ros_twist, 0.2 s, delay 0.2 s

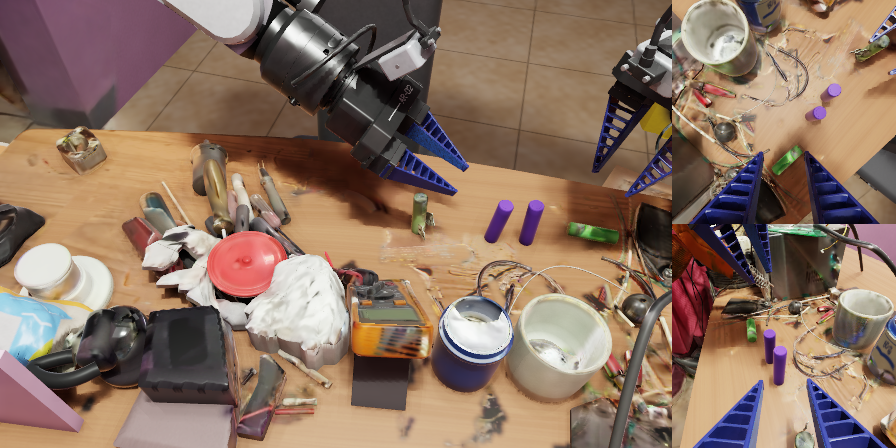R 262 85 91, 31 87 -39, 94 -34 0, 39. L 284 236 127, 27 -34 -90, -77 -63 0, 38. Camera 674 4 501, -63 -8 -78, -11 99 -1

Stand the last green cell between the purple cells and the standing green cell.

right_twist: {linear: {x: 0.000, y: -0.059, z: 0.011}, angular: {x: 0.00, y: 0.00, z: 0.00}}
right_gripper: {position: 0.040}
left_twist: {linear: {x: -0.019, y: 0.007, z: -0.046}, angular: {x: 0.38, y: 0.20, z: -0.58}}
left_gripper: {position: 0.039}
